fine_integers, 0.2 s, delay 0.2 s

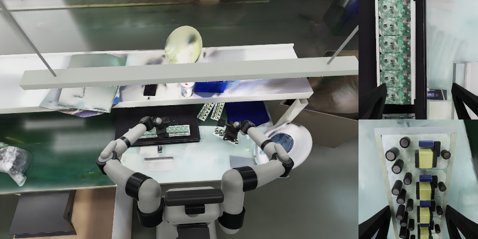R 453 -280 105, 7 35 -94, 92 -38 -7, 63. L 479 87 153, -1 -41 -91, -100 0 1, 79. Camera -114 50 1323, 50 -3 -87, -7 -100 0
45349,-27984,10493,-23886,-15789,-3689,6286,47883,8664,15279,19882,-19736,4145,7856

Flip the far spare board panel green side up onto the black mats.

44239,-24645,13051,-22254,-15391,-5487,5843,46225,8727,16039,18600,-18626,5891,7964
